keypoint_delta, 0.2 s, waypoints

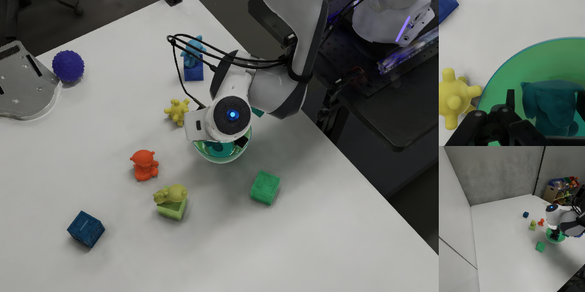R -2 998 646, -7 87 48, 79 34 -50, 65. Camera 1042, 0 86 51, 100 0 0

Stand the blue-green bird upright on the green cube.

R498506499494502498501505492
